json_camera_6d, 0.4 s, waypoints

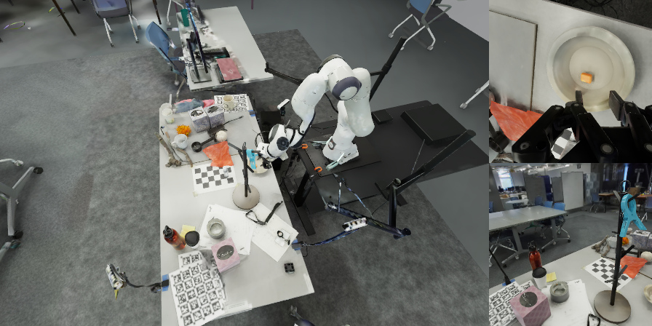R 103 -7 1442, -27 27 93, 41 90 -14, 40. Camera 1298, 0 -55 -83
{"arm": {"position": [0.103, -0.007, 1.442], "rotation": [0.871, -0.346, 0.350, 0.414, 0.900, -0.140], "gripper": 0.040}}

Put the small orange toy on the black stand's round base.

{"arm": {"position": [0.099, -0.029, 1.469], "rotation": [0.918, -0.082, 0.387, 0.293, 0.798, -0.527], "gripper": 0.040}}
